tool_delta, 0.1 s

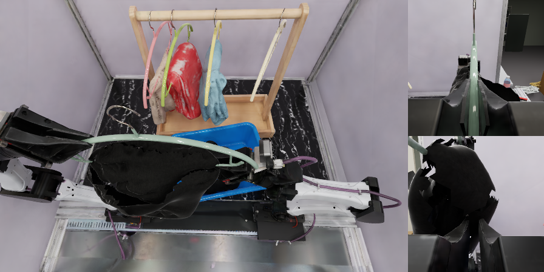R -4 505 220, -80 -60 6, 7 -1 100, 10. L -224 348 195, 91 -42 -6, -7 0 -100, 11. Camera 972, -1 87 50, 100 1 0

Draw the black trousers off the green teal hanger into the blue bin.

R498506499500499502490 L499500500500500500489
